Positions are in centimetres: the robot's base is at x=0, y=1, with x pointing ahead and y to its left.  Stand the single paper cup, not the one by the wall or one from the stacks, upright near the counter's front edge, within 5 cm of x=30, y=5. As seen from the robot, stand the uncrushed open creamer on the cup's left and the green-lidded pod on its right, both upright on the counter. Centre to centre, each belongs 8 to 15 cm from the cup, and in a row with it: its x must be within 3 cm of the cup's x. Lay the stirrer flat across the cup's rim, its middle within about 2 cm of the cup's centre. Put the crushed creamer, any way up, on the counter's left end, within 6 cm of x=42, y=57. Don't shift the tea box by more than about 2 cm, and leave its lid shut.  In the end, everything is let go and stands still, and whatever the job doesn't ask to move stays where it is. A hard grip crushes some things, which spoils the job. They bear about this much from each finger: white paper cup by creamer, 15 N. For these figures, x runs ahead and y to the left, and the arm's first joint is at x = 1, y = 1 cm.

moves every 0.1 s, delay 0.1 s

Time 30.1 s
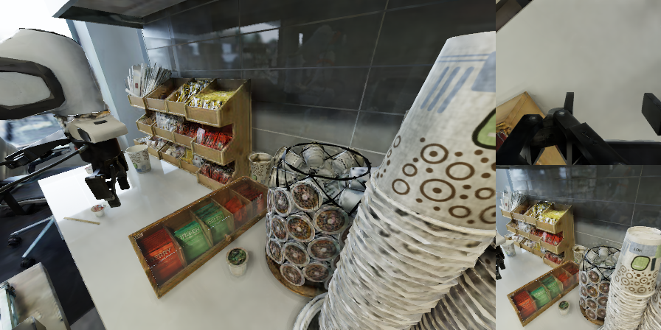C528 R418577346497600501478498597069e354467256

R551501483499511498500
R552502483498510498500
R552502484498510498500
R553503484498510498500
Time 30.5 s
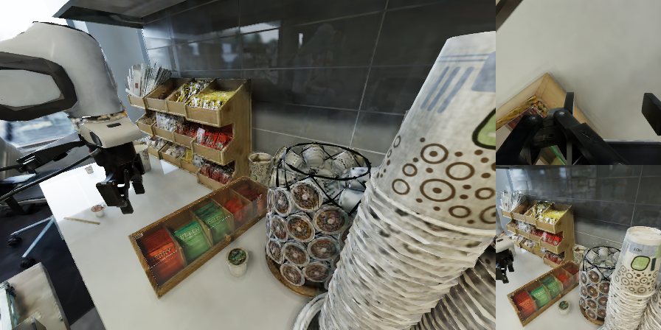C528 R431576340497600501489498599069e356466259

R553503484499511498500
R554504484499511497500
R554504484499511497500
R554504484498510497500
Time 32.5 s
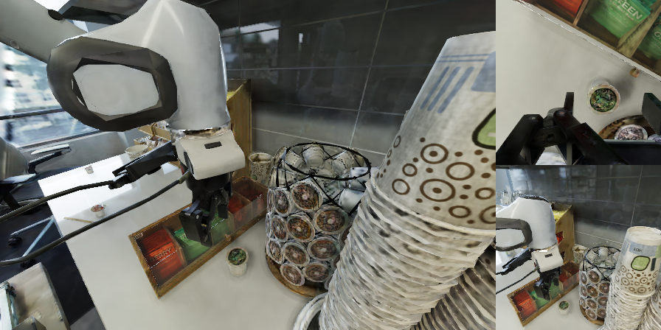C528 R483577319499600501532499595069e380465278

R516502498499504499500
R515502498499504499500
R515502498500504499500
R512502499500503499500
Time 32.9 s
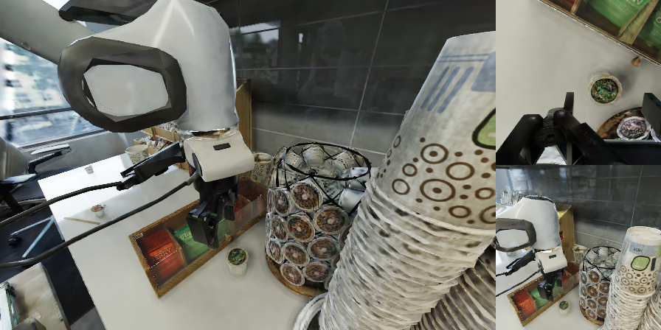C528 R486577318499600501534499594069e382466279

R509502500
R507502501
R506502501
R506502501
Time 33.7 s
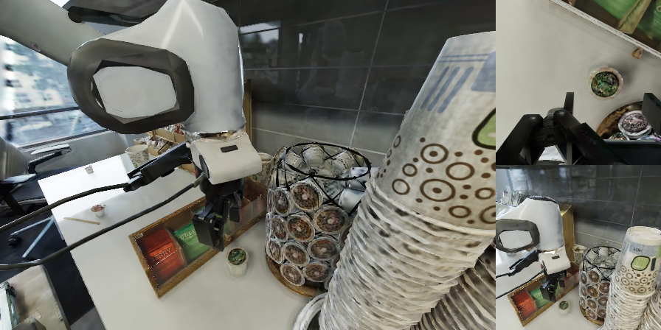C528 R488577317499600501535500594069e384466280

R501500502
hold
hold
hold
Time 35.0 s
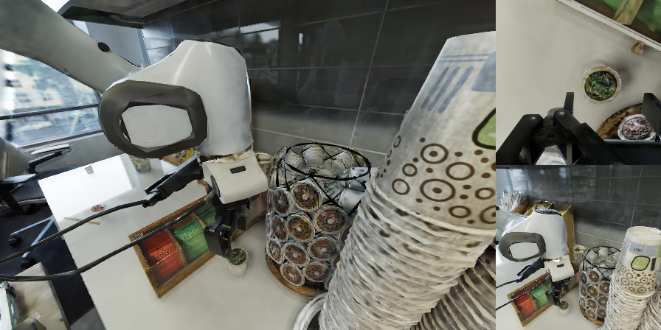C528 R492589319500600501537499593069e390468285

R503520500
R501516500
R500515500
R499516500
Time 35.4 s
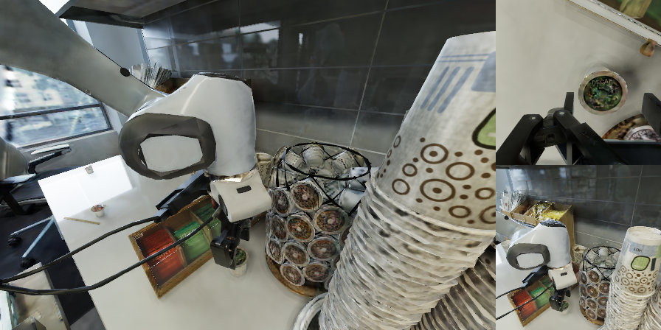C528 R493594319500600500538500593069e394470288

R498516499
R497515499
R497511499
R496509499
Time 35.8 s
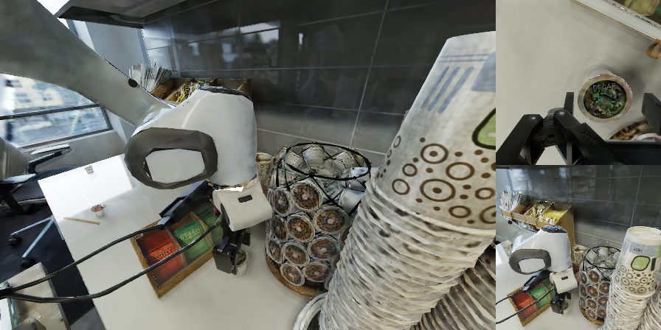C528 R493598319500600500538500593069e395471290

R496509500
R496510500
R496510500
R496508500
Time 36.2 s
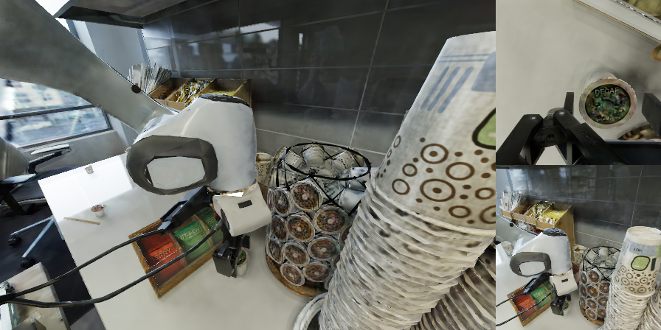C528 R493601319500600500538500593069e396472291

R496506500
R496503501
R496502501
R496501501
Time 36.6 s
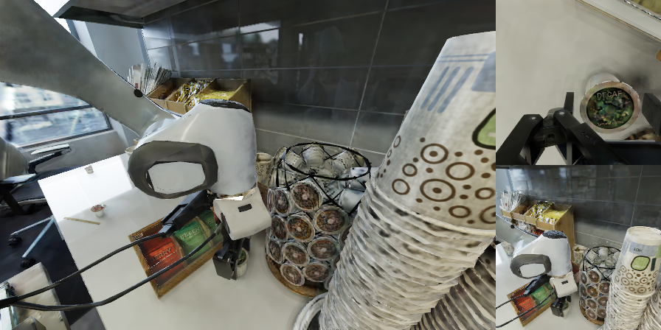C528 R493602319500600500538500593069e397472291

R496501501
R497501500
R498500500
hold
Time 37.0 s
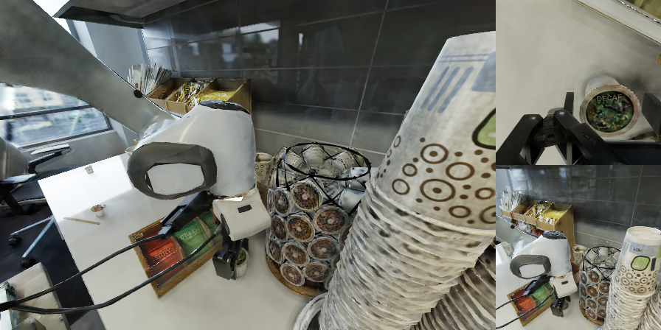C528 R492603319500600501536500593069e397472291

hold
hold
hold
hold
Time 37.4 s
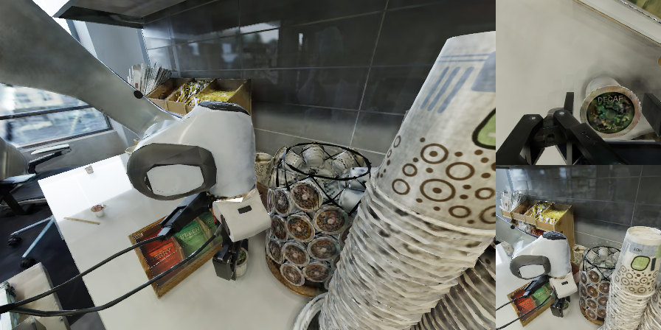C528 R492603319500600501535499594069e397472291

hold
hold
hold
hold
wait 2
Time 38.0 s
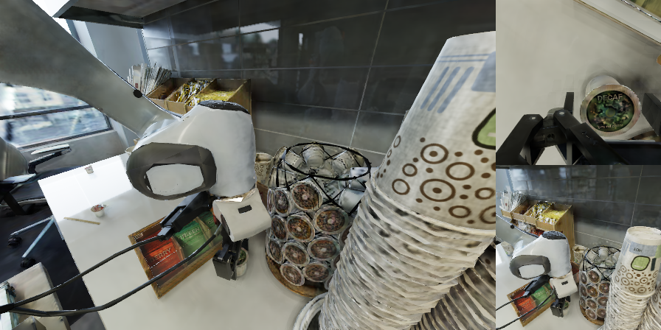C528 R492602319500600501535499594069e397472291

hold
hold
R499501500499500501460
R499500500499500501460
R499500500499500501460
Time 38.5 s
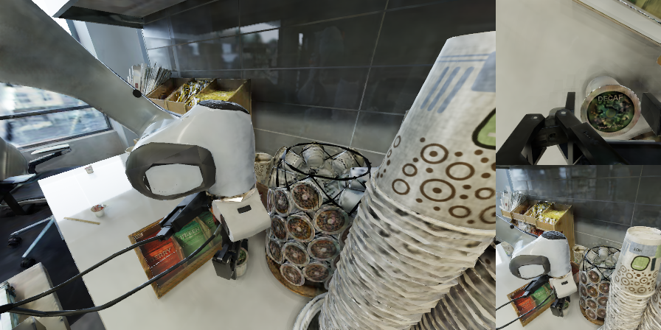C528 R492602319500600501535499594058e397472291

R499500500499501501460
R499500500499501501460
R499501499499501501460
R500500500499501501460
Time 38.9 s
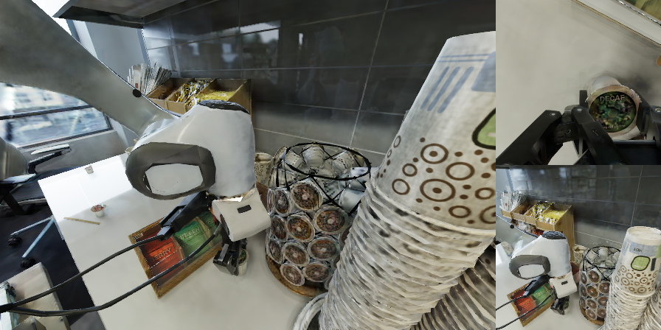C528 R492602319500600501535499594044e397472291

R500500500499501501460
R500500500
hold
hold
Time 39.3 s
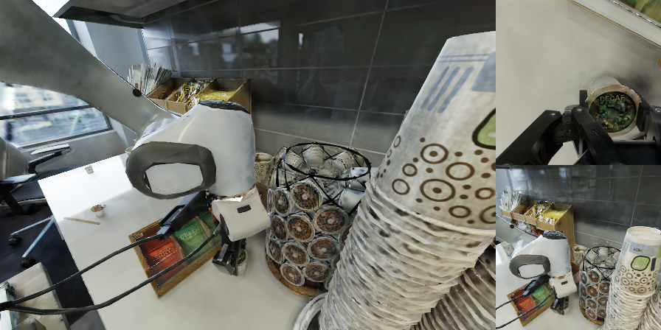C528 R492602319499600501536500593044e397472291

hold
R502486500
R502472500
R502459500
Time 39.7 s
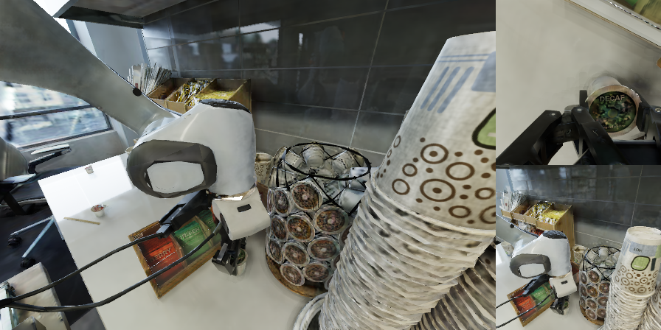C528 R492601319498600500536501593044e396472290

R501450500
R500446499
R499447498
R496449499
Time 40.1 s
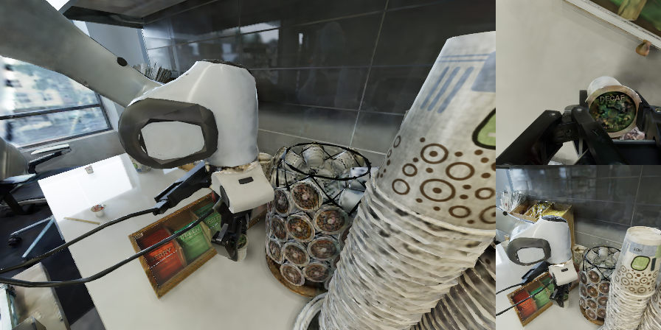C528 R492586319498600500536501593044e391469286

R494451500
R485456502
R477459503
R467469505
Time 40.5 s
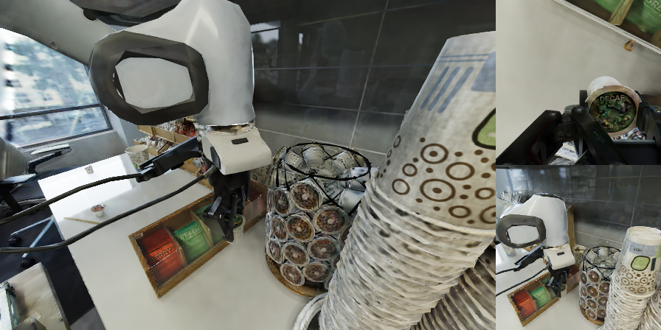C528 R490573319498600499537501593044e384466281

R459478507
R452489507
R447496507
R445500507
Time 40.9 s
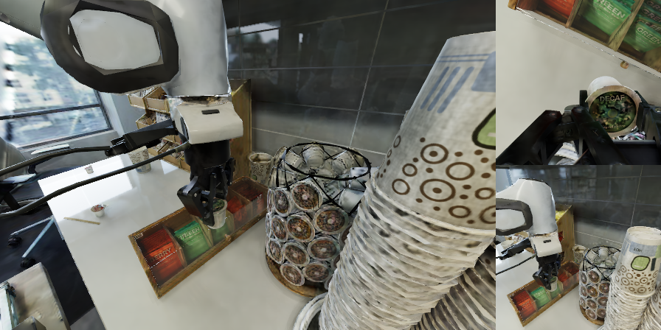C528 R479567322498600499537502593044e376465275

R445500507
R445500506502499498490
R446500506502499498490
R446500506502499498490
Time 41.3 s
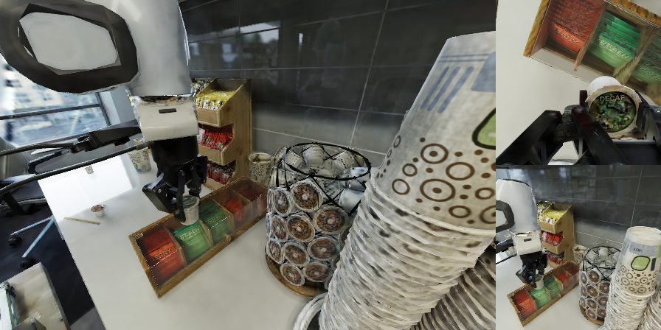C528 R465567324498600499537502593044e366464269

R446500506502499498490
R447499506502499498490
R447499506502499498490
R448499506502499498490
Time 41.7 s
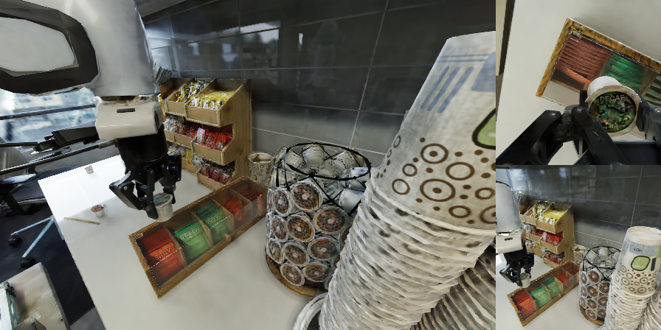C528 R451567326498600499536502593044e357465262

R448500506502499498490
R448502507503499499490
R447503507503499499490
R448510508503500499490
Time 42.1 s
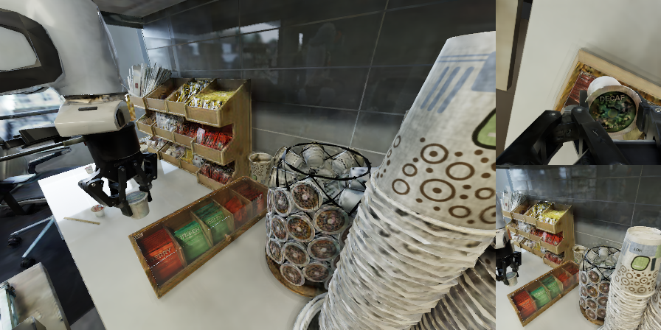C528 R439567328499600498536503593044e350467257

R450516508504500500490
R457526507504500500490
R465535507504500500490
R477542507504500499490
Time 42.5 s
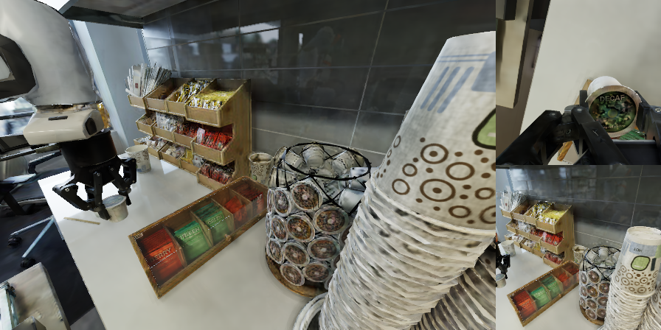C528 R424572329499600497536504593044e344470251

R486547507505500499490
R492550507504500499490
R496549507504500500490
R498538508503500500490
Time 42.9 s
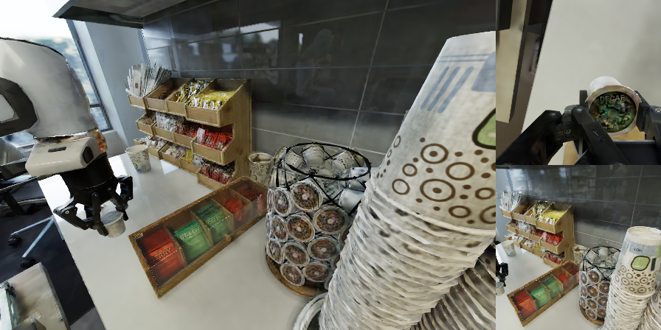C528 R421585329500600498535502594044e345470252

R499533508503500501490
R500529508503501500490
R500526508503501500490
R500524507503501500490
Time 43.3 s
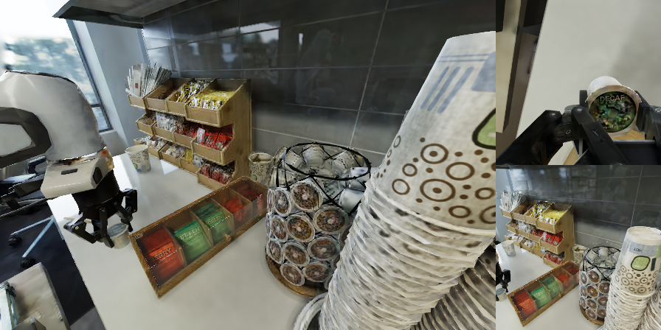C528 R421593329499600498535502593044e349467257

R500521507503500500490
R500518507503500500490
R500516506503500500490
R500513506503500500490
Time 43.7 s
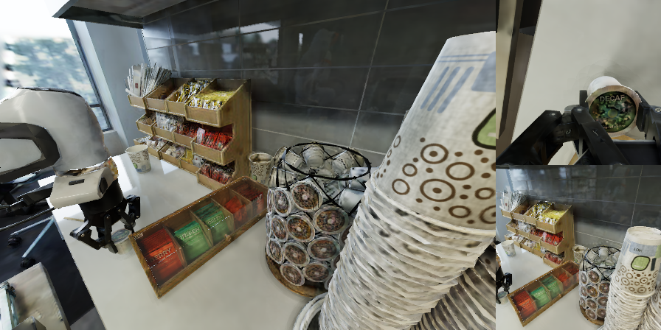C528 R421598329499600498535503594044e352466260

R500513506503500499490
R500513506504500499490
R500512505503501499490
R499510505503501500490
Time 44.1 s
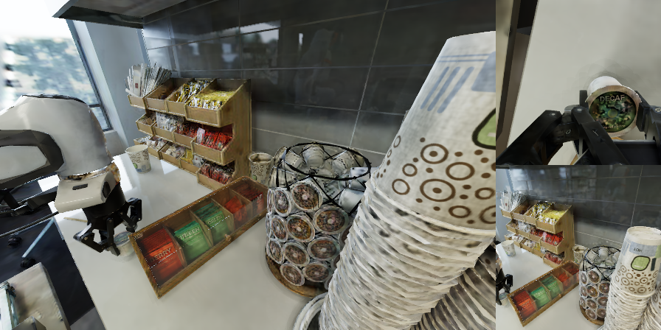C528 R421600329499600498535502594044e354465262

R500507505503501500490
R500505505503500500490
R501504505503500499490
R501504505503500499490
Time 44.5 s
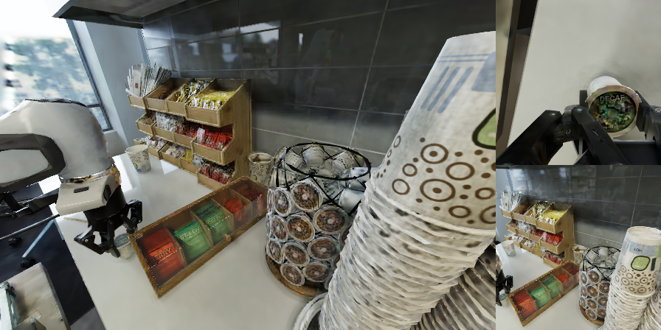C528 R421601330499600498536502593044e355465263

R500504504
R499503502
R500502500
hold
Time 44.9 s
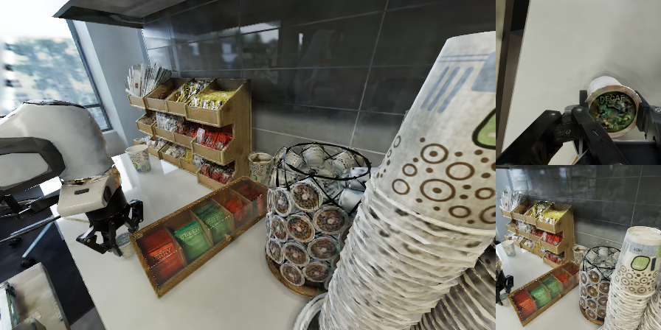C528 R421602331500600500536500593044e355465264

hold
hold
R500498499500500500540
R500496499500500500540
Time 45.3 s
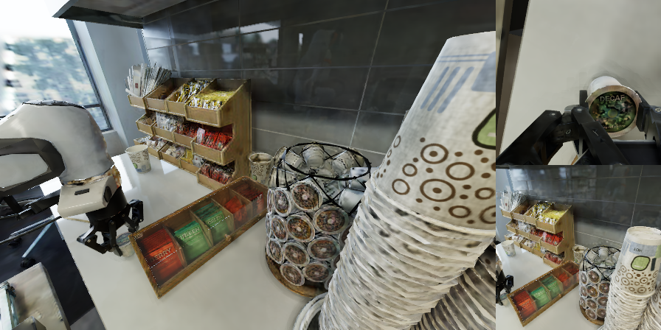C528 R421602331500600500536500593044e355465263

R500482499500500500540
R500467499500500500537
R499453500500500500529
R498443502500500499521
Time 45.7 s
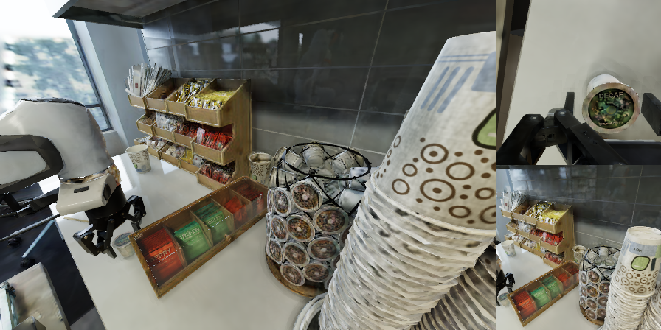C528 R421598331499600500536500593076e352466261

R495440506500500498512
R491441508499500497500
R486446514498500496500
R483451519497500495500
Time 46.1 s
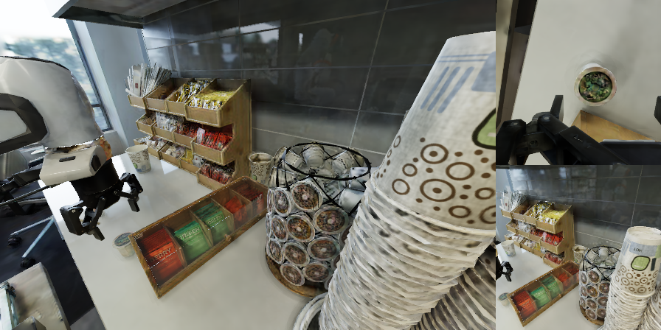C528 R420583334502600501534498594088e345469254

R478458527496501494500
R475465532496501493500
R473473535495501492500
R472479537495501491500
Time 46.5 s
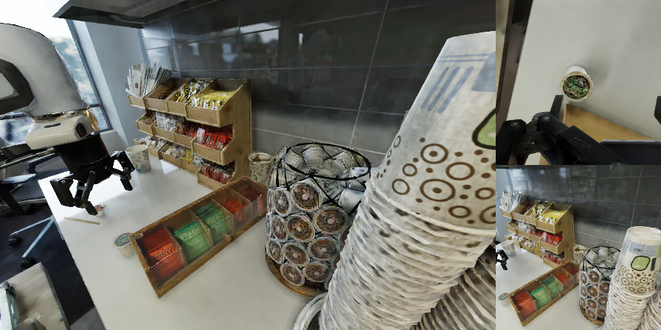C528 R414574343510599499531498595088e340471252

R472485538495501491500
R473489539494501491500
R475492540494501491500
R477494542494501490500
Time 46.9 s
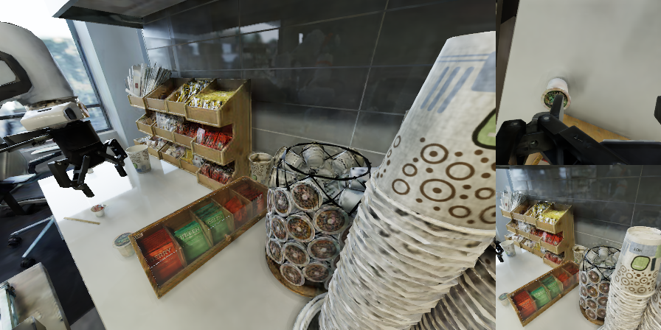C528 R406571354520598497529497596088e340470255

R478494543494501490500
R478494544494501489500
R479494544494502489500
R480494544494502489500
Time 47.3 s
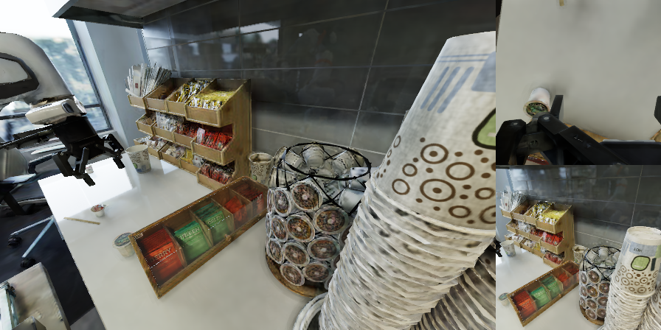C528 R397572366530595494527498596088e342468263

R481494544494502489500
R481493544495502489500
R481493545495502489500
R481492546495502489500
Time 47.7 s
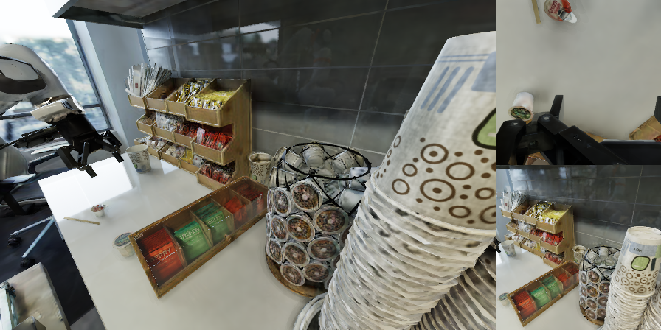C528 R390572378540591491525499597088e347466274

R481492547496502489500
R481493548496502489500
R481493549497502489500
R480494549497503489500
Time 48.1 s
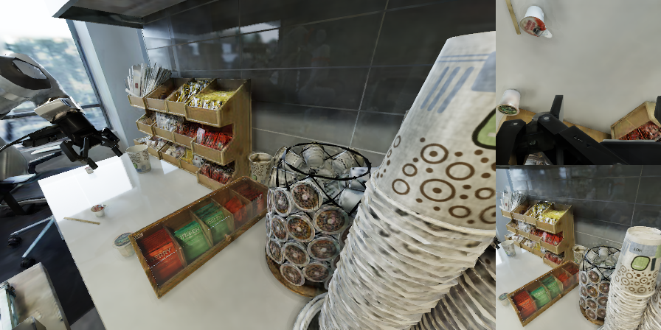C528 R383571389551585489522500598088e356466288

R480494551498503490500
R479495552498503490500
R479497552498503490500
R478498552498503489500
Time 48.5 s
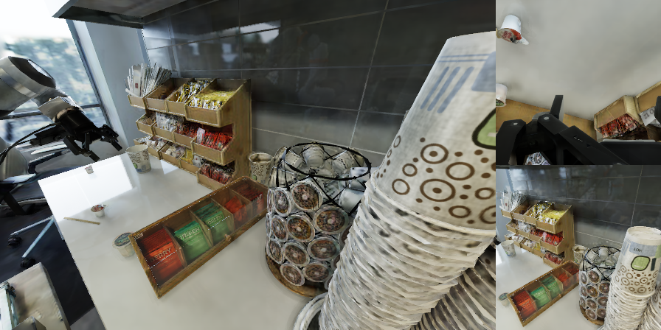C528 R376570401560579488520500598088e368471305

R478499552498503489500
R478499552499503488500
R479500551499503488500
R479500550499503488500
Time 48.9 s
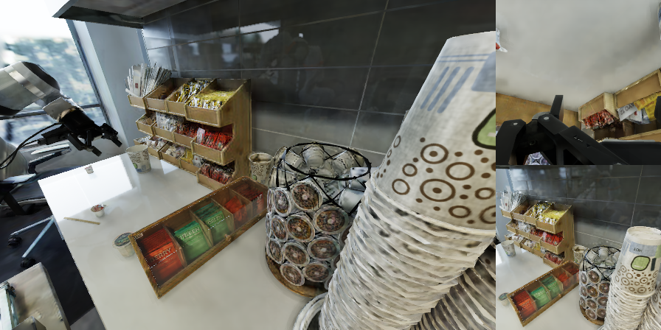C528 R368571414567573487517502598088e372481323

R480502550500504488500
R480503549500504488500
R480507548500504488500
R480509547500504489500
